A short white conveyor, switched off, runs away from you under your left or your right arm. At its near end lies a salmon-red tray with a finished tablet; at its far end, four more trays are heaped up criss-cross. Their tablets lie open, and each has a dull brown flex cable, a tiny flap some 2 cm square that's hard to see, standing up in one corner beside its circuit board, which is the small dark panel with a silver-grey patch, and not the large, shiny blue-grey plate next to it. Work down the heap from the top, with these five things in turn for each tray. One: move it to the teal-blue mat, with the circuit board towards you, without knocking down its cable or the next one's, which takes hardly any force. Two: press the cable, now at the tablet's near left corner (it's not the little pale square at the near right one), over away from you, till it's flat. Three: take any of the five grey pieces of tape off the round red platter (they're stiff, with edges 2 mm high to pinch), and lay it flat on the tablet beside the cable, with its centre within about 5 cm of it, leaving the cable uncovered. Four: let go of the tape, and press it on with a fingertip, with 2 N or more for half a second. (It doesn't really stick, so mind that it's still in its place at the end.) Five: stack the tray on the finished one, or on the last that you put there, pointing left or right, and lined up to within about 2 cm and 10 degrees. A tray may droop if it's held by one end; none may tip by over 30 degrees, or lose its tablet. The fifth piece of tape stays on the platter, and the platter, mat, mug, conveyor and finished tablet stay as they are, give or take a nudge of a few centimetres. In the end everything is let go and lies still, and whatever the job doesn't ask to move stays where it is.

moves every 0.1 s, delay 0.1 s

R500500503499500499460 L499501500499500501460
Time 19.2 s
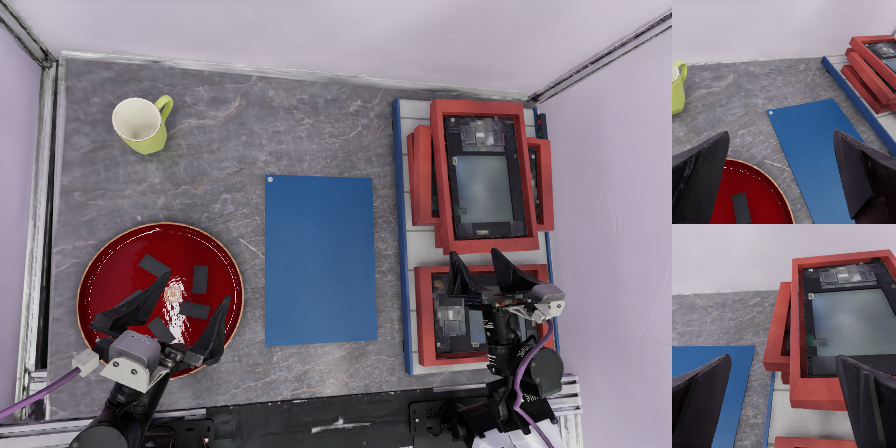C574 R606666264489502599599512510084 L488652250536502593591477465083

R500500506497500499460 L497502501498501502460
R500498514494501497468 L494505503495502505468
R501493522491501496494 L490506504493504507494
R501484534489502494500 L486507506490506511500
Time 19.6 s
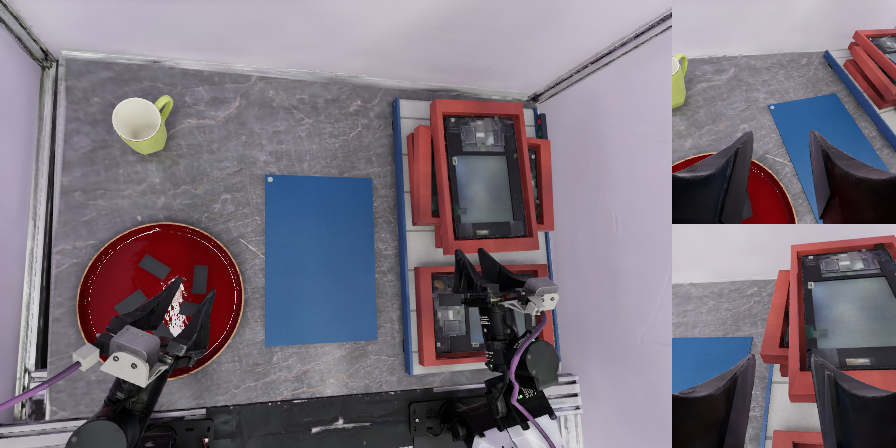C574 R605670266490509599599511510042 L487655250536506593591477466042

R502481540486502492500 L485504505490509514500
R502485543483502491500 L485505504488512516500
R503491543480502490500 L486509503486514517500
R505494542478502489500 L486513502485514518500
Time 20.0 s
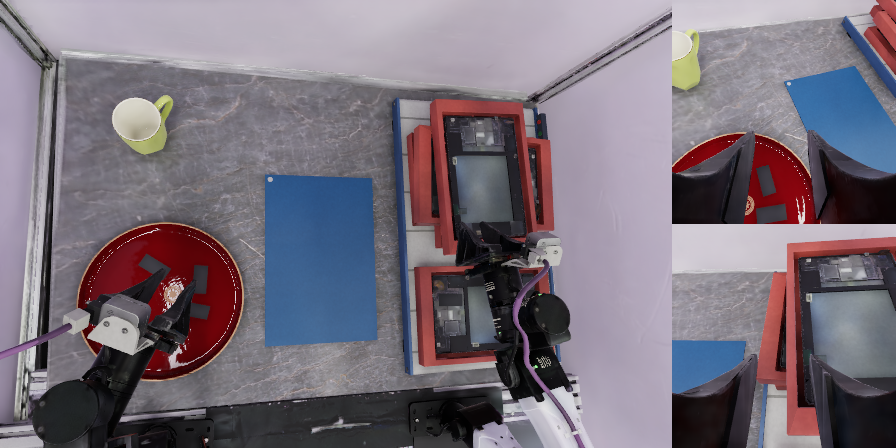C574 R604666281492525596600505507041 L480659254538526589592484465040

R506496541477503488500 L486515500484515518500
R507497539476503488500 L484517499483515519500
R508498536477504488500 L483514498484514518500
R509501521482503490500 L489508496489511513500
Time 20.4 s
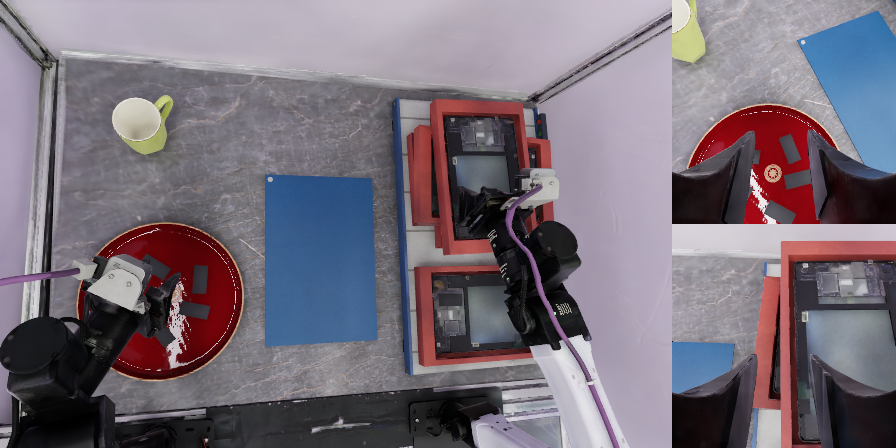C574 R604664295495543590600498506041 L474664257541547578590490459040

R510502516483503491500 L491508494490510511500
R510501511484503491500 L491506494492509510500
R509494517487503492500 L488502499493508510500
R509495513490503493500 L489501500495506509500
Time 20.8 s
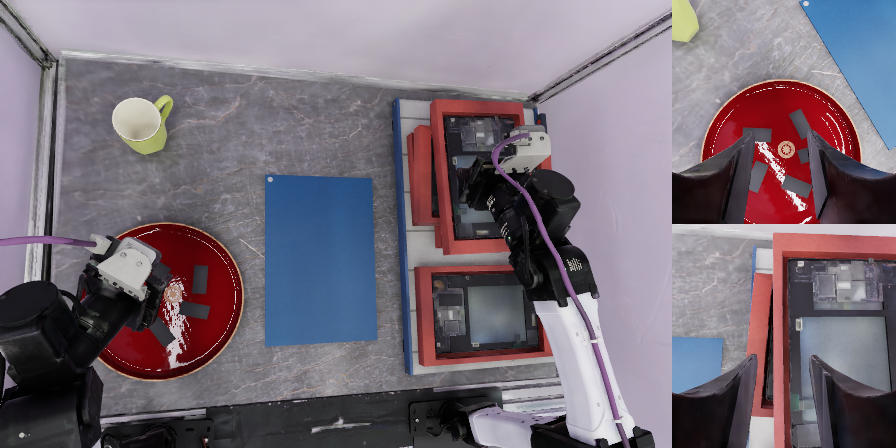C574 R604664303500557582600492505041 L472668257542560568587494451040

R509499507490502494500 L490501499495504507500
R509497505491502494500 L491499498496503506500
R508494507493502495500 L492497499497503506500
R508494506494502495500 L492497500498503505500
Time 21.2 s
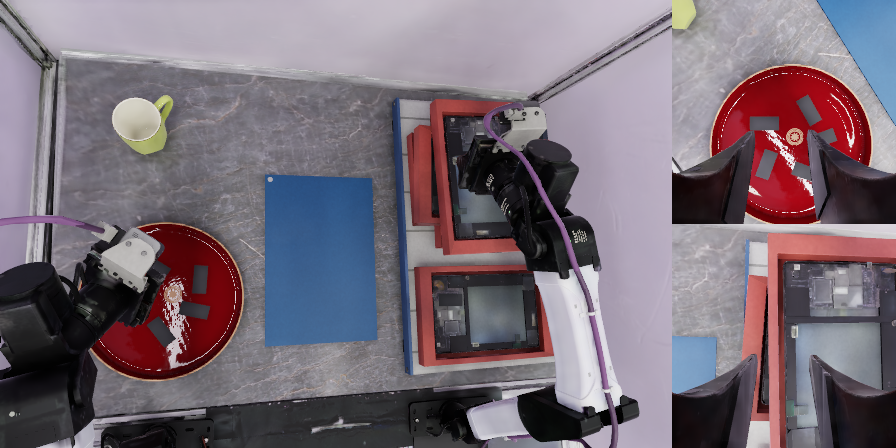C574 R604665307503564576599489505041 L470671257541567562585496448040

R508496505495502495500 L493497500498502505500
R508496502496502496500 L494495500499502503500
R507496502496502496500 L494495501499502503500
R507494503496501496500 L494495501499502503500
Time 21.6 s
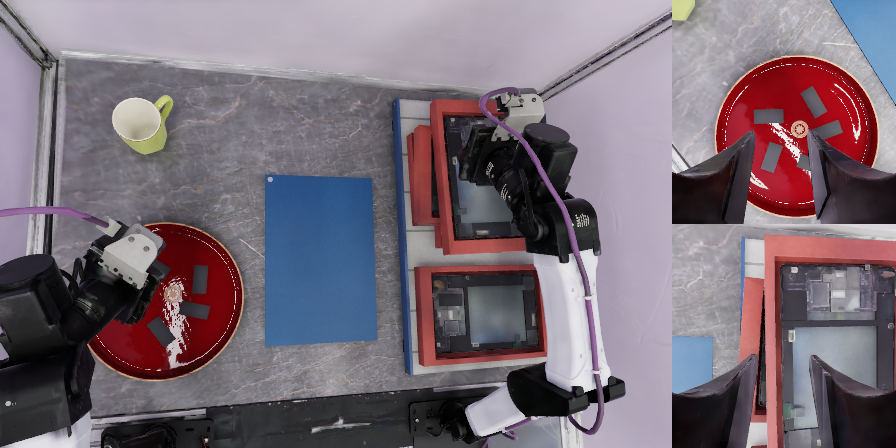C574 R604665309505568573599487505041 L468672257540570559584498446040

R507492504498501496500 L495494501499501503500
R507495501499501497500 L496494501
R507497497499501497500 L497492501
R506495498500501497500 L498492501
